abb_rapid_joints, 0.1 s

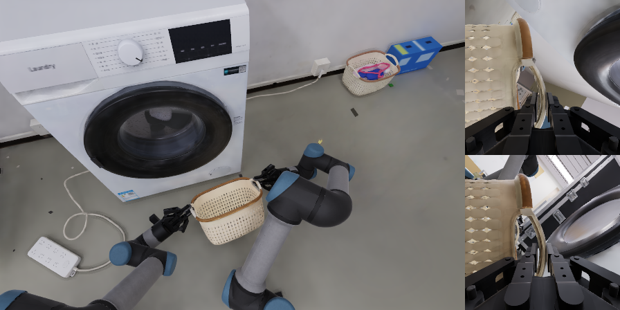R joints -226 -44 81 -14 -51 115, 488 -342 210, -4 95 30, 64 -20 74, 12. L joints -210 -75 133 -76 -230 38, 445 -33 208, 32 -92 23, 56 38 74, 12. Camera 78 -111 1196, 49 -14 -86, -28 -96 0
T_ROB_R: MoveAbsJ [-226.5,-44.4,80.9,-14.2,-50.8,114.7], vmax, fine, tool0;
T_ROB_R: g_MoveTo 11.5;
T_ROB_L: MoveAbsJ [-210.3,-75.3,133.4,-75.5,-230.5,38.0], vmax, fine, tool0;
T_ROB_L: g_MoveTo 11.7;

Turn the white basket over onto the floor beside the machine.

T_ROB_R: MoveAbsJ [-228.1,-43.8,80.0,-14.1,-50.7,119.6], vmax, fine, tool0;
T_ROB_R: g_MoveTo 9.7;
T_ROB_L: MoveAbsJ [-212.7,-75.6,132.2,-72.1,-233.1,35.4], vmax, fine, tool0;
T_ROB_L: g_MoveTo 11.0;
